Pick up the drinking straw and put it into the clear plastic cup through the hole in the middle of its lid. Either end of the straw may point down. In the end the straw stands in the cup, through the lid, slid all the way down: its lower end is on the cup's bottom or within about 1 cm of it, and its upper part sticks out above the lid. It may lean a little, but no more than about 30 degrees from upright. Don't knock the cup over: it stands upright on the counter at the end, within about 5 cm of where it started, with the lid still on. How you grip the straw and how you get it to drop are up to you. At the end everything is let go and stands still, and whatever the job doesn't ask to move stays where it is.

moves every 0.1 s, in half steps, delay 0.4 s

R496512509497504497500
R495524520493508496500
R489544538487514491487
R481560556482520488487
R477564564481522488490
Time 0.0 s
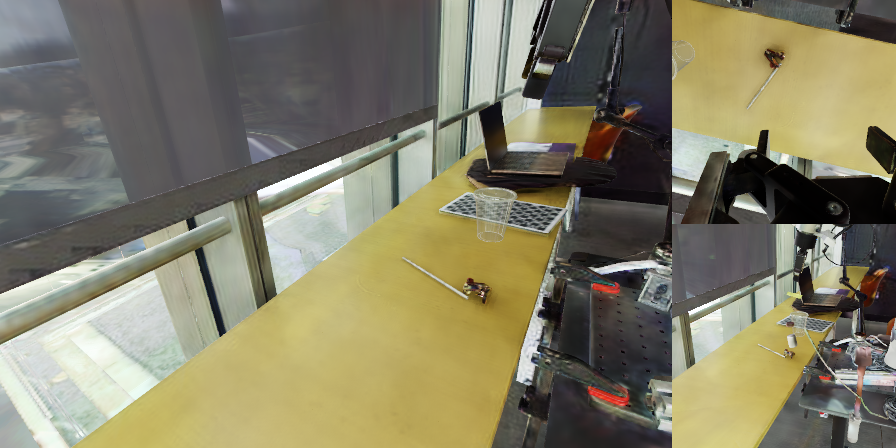C524 R561513360489597523459517410088e676428299

R472570567478522487491
R468572568478524487492
R465572567479524489493
R465574565479524489492
R465576565479524489492
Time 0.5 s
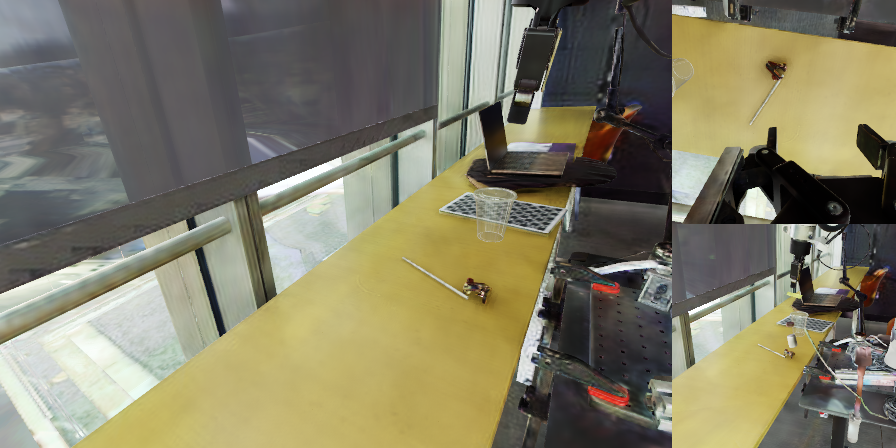C524 R560521367496598517453513413074e668426304

R467578564481524488493
R473556548485518491500
R473556546485518491492
R475558546483518490492
R476562550481520490494
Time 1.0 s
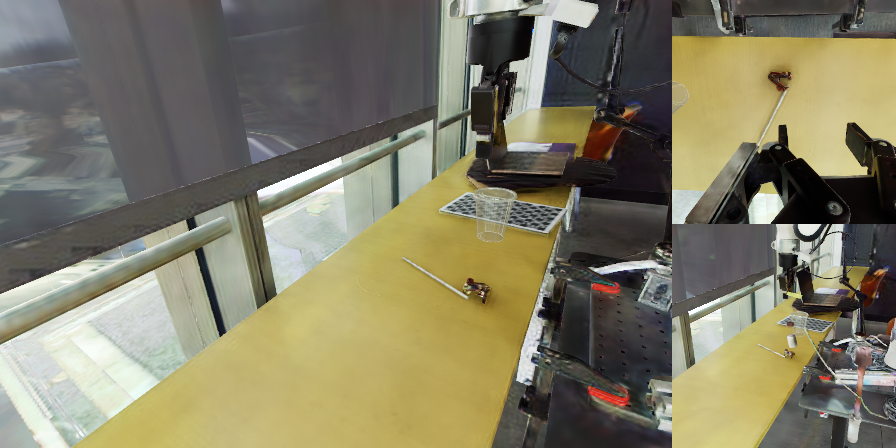C524 R557535378505600506444508418058e651424317

R477570555481522488493
R478578557480522487493
R477576555480522487495
R476578552478522487493
R474578552478522487492
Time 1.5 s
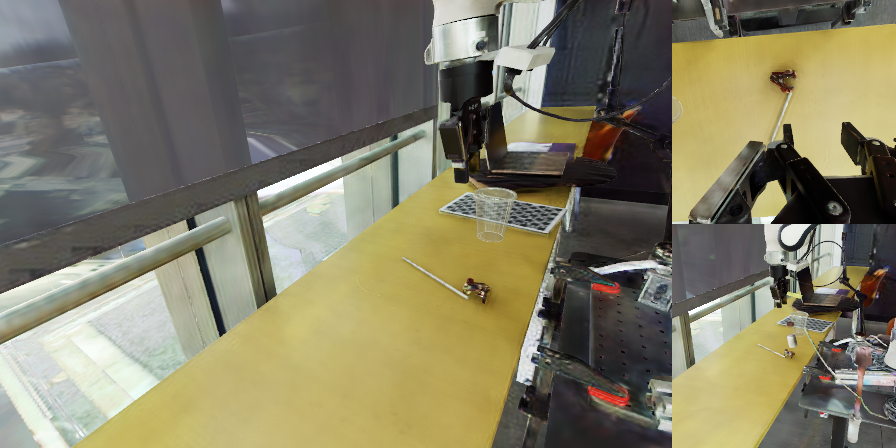C524 R553548388511599496436504424049e636429331

R474580552478522487493
R476584552478522485495
R476586550478524485495
R475588548478524485500
R476590545478524485500
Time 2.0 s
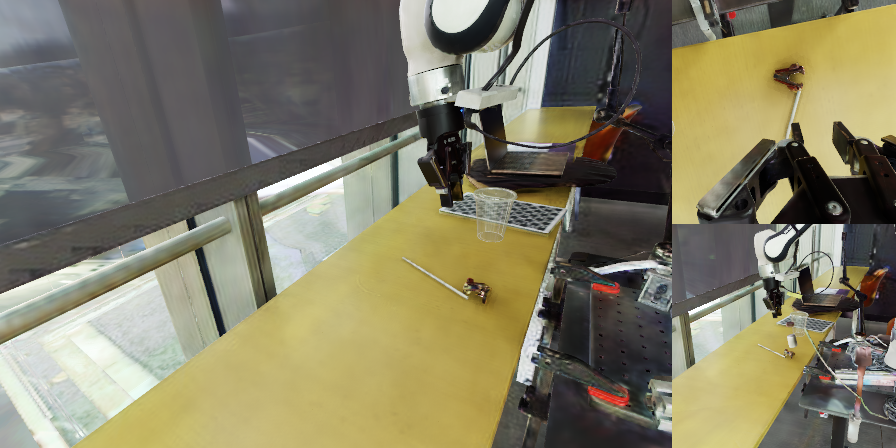C524 R551561396516597485428501430035e624437343

R476590543478526485500
R477586539478524487500
R479580532481522488500
R482572525485518489500
R484560519487514491500
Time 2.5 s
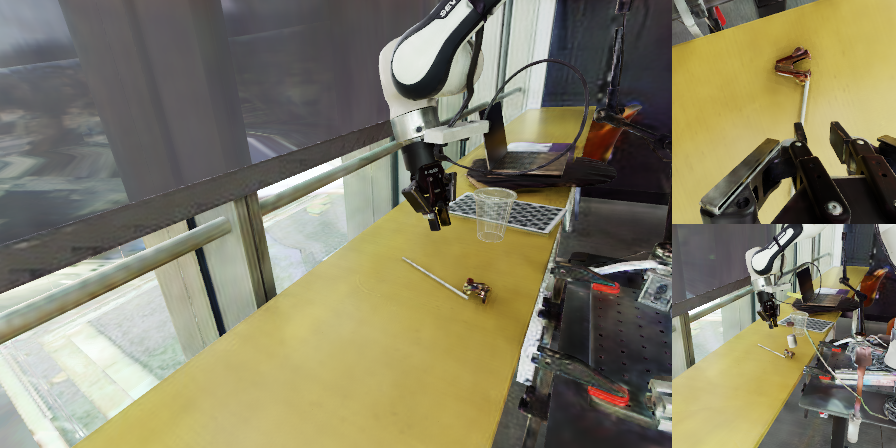C524 R548577404522593471420500439030e613451357

R487546514490512492500
R488534509490512494500
R492522508493510496500
R493518506493508498500
R497514505495508497500
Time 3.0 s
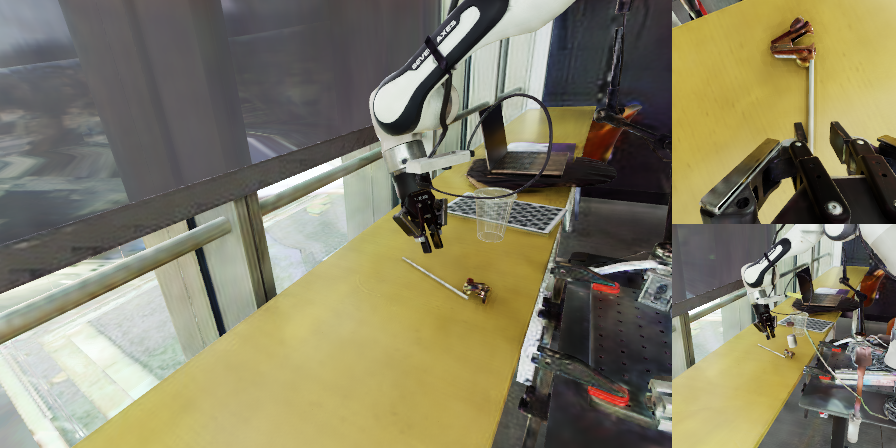C524 R547592409524589461415500447030e606467366

R499514502495506497500
R500514500495506497500
R500516500495506497500
R500512500495506497500
R500506500495506497500
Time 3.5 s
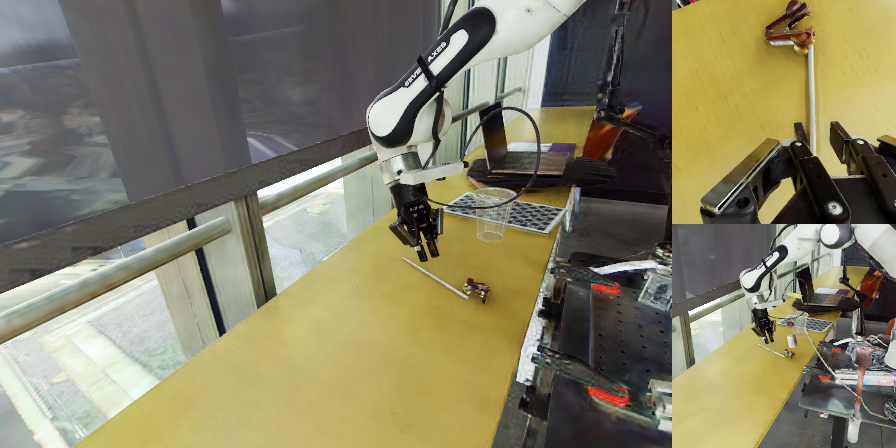C524 R545597411524588459414500449030e604473369

R500500498495506497500
R501496498495506497500
R501494498495506497500
R501496498498506499500
hold
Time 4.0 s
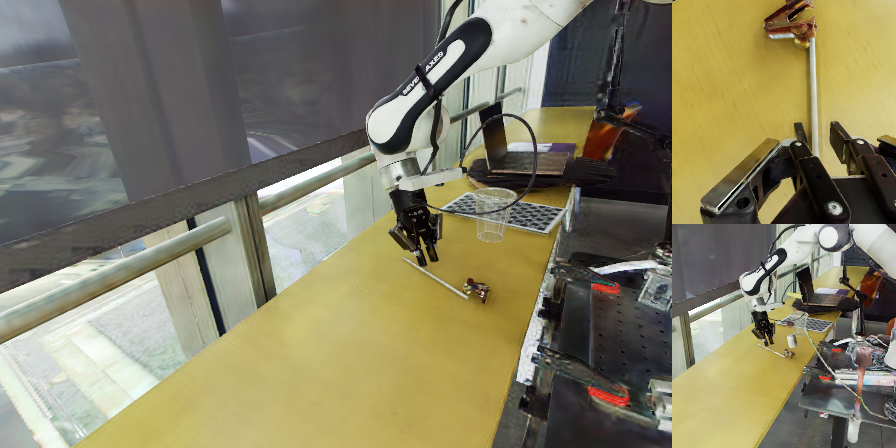C524 R545600411524587458414500450030e604476369

hold
hold
hold
hold
hold
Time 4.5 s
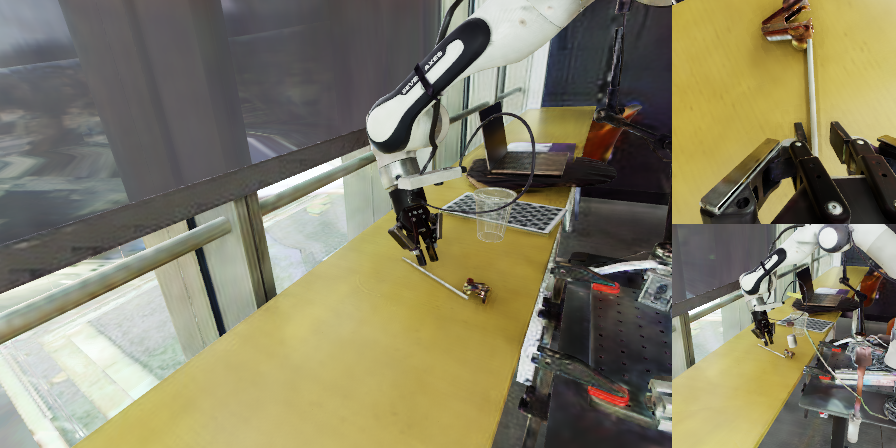C524 R545600411524587457412500452030e604477370

R498510499
R497518497
R495524495
R493522498
R492522500
R490522502
R488520503
R488522503
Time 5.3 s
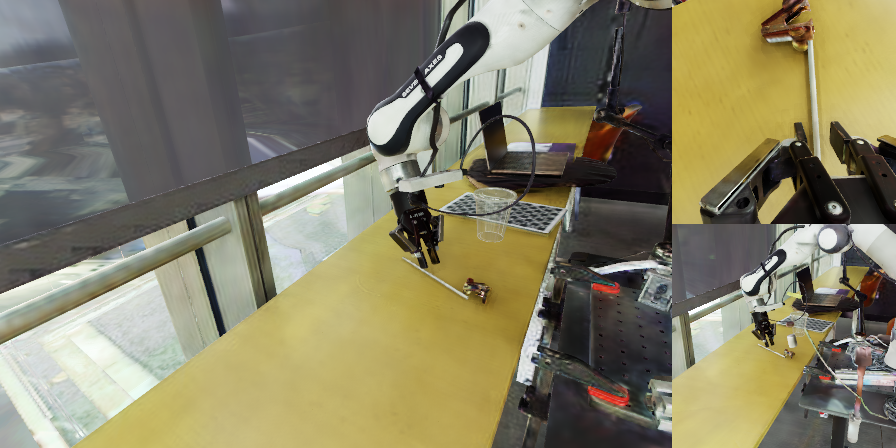C524 R546602410524586456412500452030e603477370

R488522503
R488518503
R489514505
R489510505
R487508505
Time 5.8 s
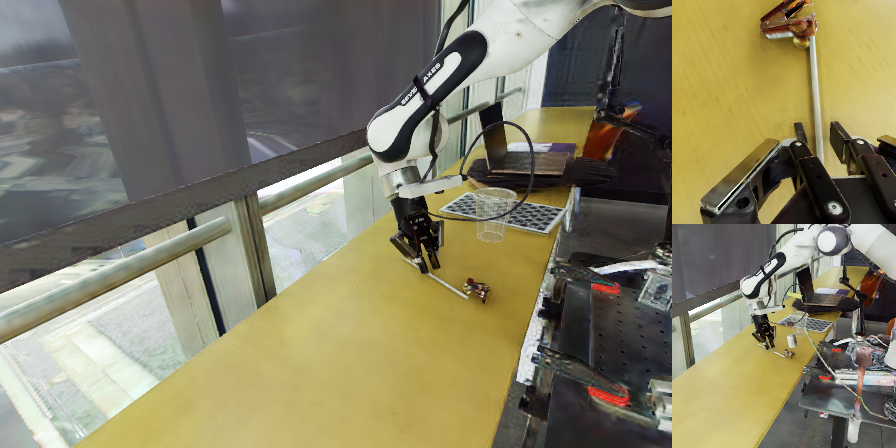C524 R546604410525586455412500452030e603480371

R489506505
R492506502
R496504501
R500504500
R500504500
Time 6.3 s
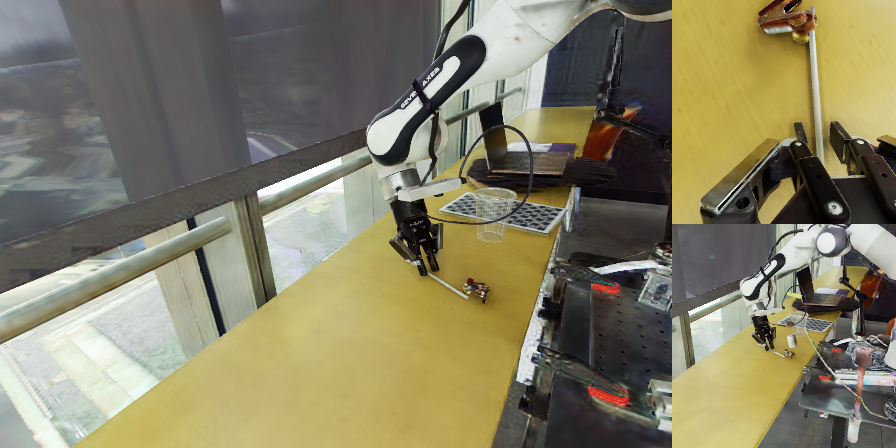C524 R545606410524586456412500452030e603481371

R500504500
R500504500
R500504500
R500504500
R500504500
R500504500
R500504500
R500500500
R502494500
R502494500500500500470
R502494500500500500470
R502494500500500500473
R508488498498500499483
R509488496498500499493
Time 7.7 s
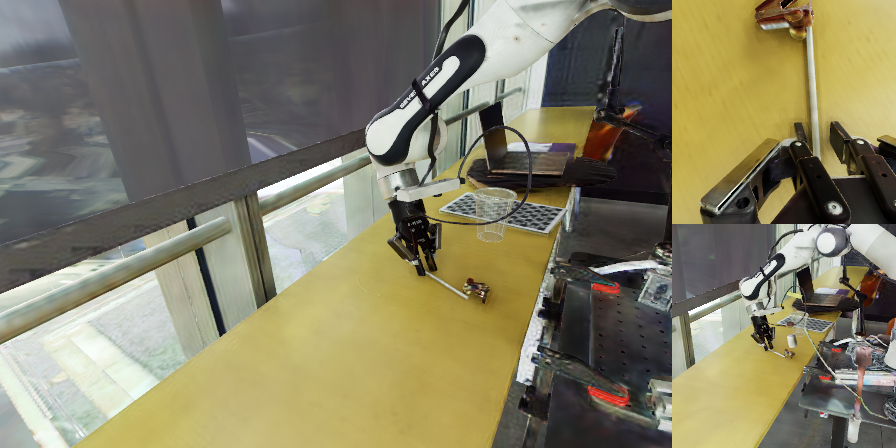C524 R544606410524587456412500452028e602481371

R509488496
R509488496
R509488496
R509488496
R509488496
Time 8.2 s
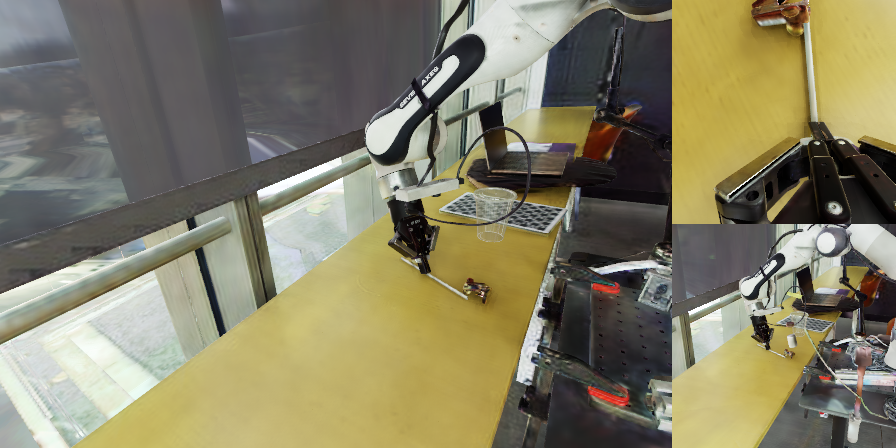C524 R543606411523587457412500452004e602480370

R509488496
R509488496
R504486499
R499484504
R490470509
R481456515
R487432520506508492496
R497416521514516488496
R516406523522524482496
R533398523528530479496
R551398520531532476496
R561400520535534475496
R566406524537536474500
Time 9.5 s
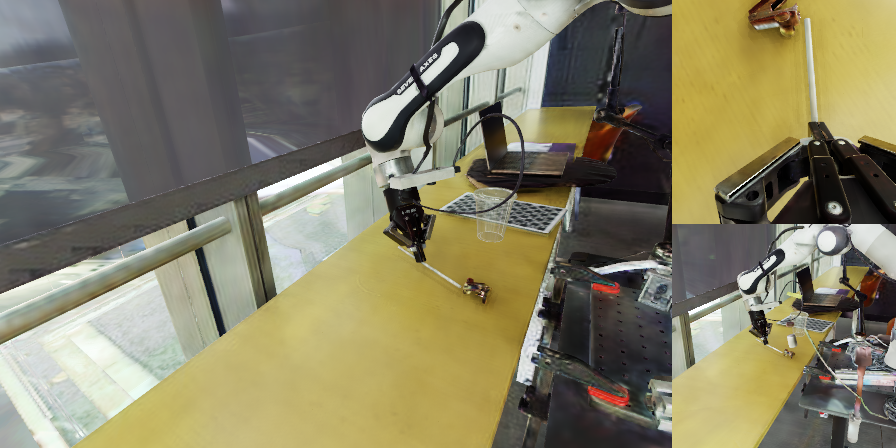C524 R541597415522589459409504459004e603476369

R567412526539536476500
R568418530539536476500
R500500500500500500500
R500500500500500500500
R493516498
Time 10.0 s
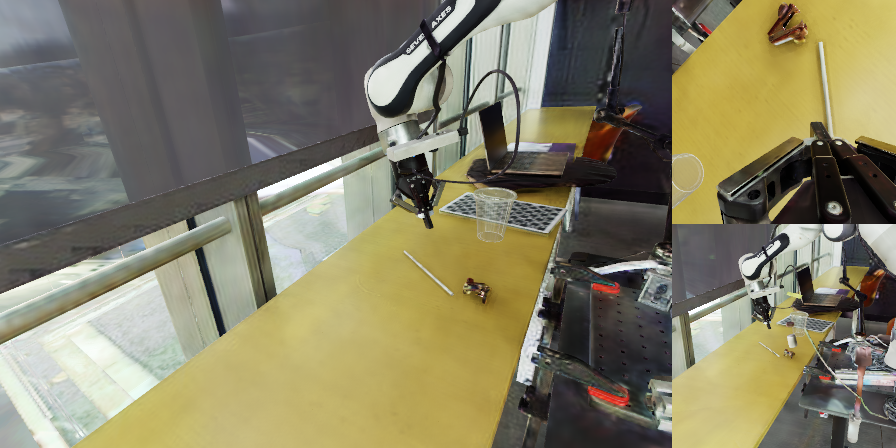C524 R549579420528592471404523483000e605464363

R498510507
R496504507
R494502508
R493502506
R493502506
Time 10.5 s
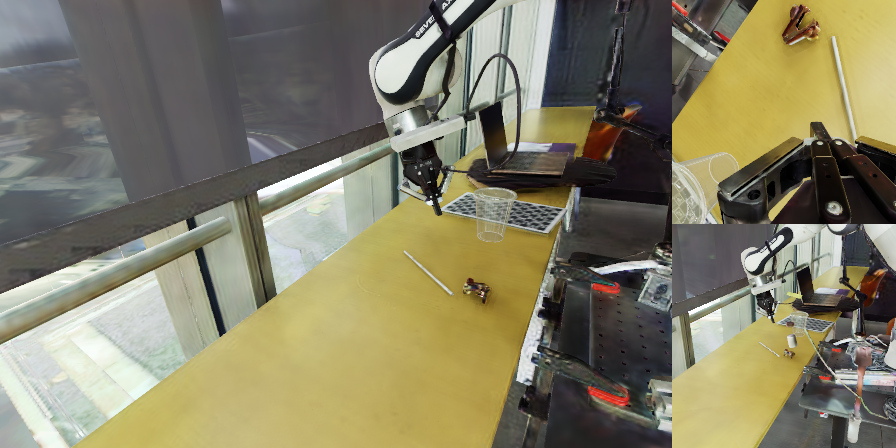C524 R552576421529592473404527488000e607459360

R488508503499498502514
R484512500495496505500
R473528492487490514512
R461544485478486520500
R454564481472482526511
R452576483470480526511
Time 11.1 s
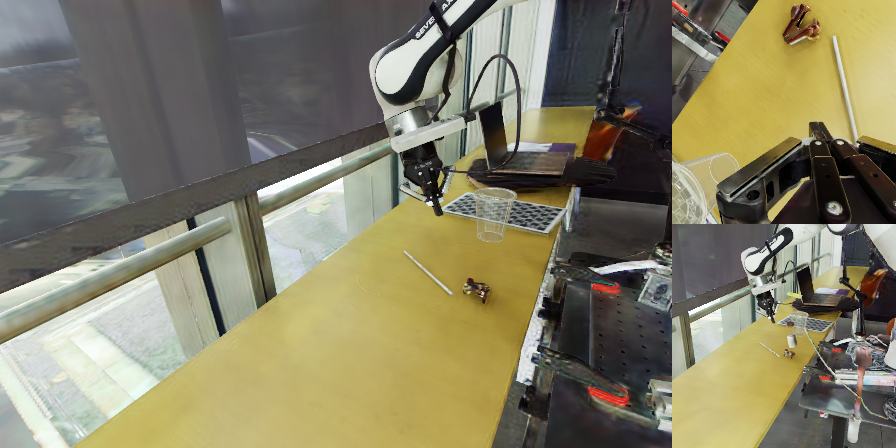C524 R552576421529592473404527488012e607460361

R461566491477484522509
R466562496480486520500
R471554499486488516500
R471546499487490514500
R475542500489492513500
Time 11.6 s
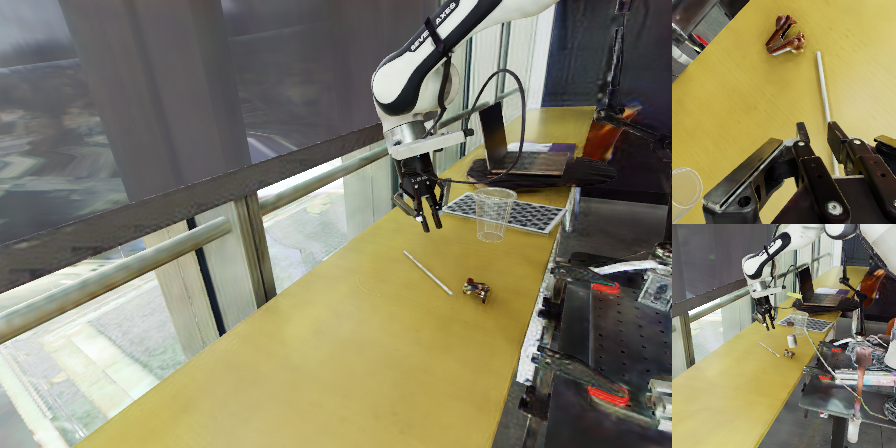C524 R548584417522590463403515479026e606465364

R478536502490492511500
R480526503492494510500
R482522503494494508500
R484520502494496508500
R486520502494496508500
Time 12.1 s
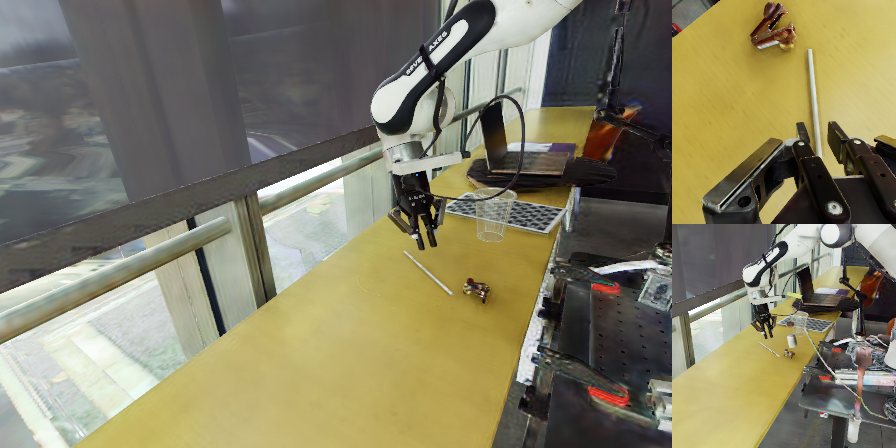C524 R545594415518588456404506473026e605472369

R488522501493496506500
R488520503495496505500
R488514503495496505500
R490508501497498505500
R490504501
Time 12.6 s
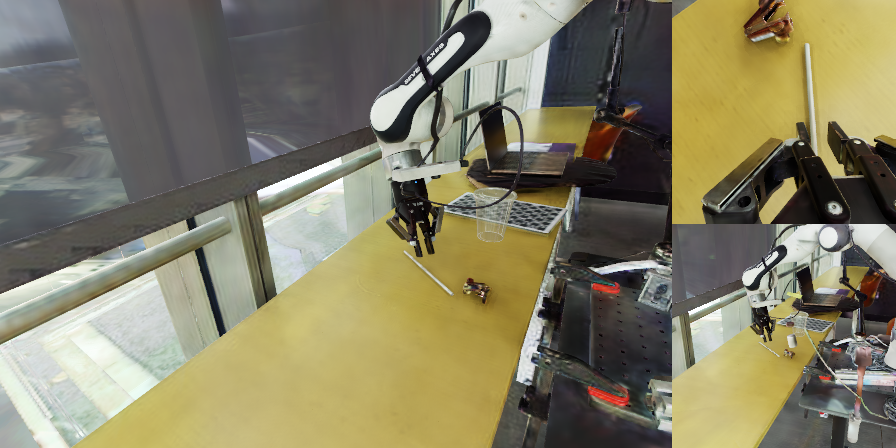C524 R544597415517587454404503471026e605476371

R490502501
R490502501
R492502502
R496504501
hold
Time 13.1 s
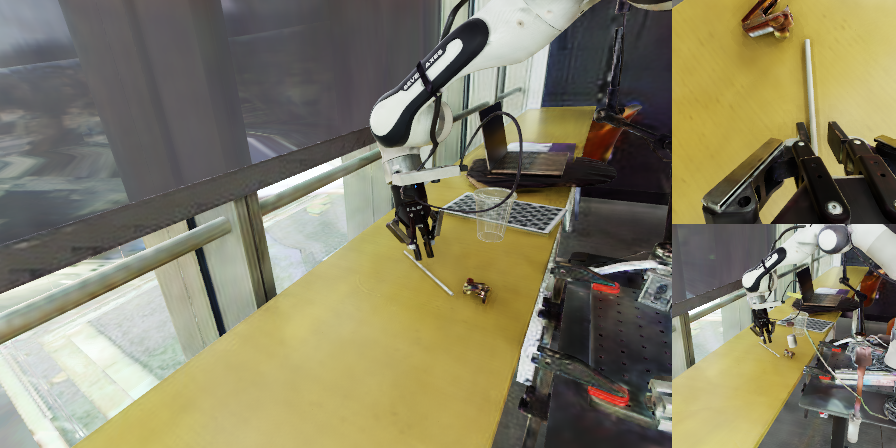C524 R544599415516587453405502470026e605478372

hold
hold
hold
hold
hold
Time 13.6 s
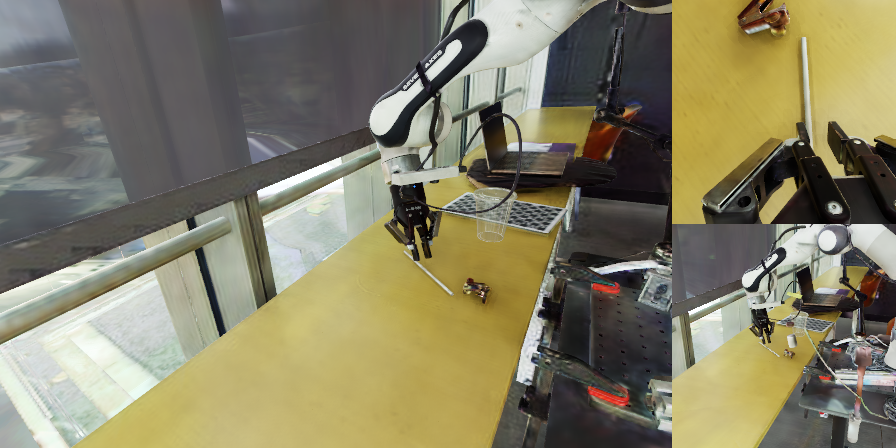C524 R543600415515587453405500470026e605479372

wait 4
R505508497
R507516494500498498500
R509524494
R509524494
R507524496
R504524499
R502522501
R499522504
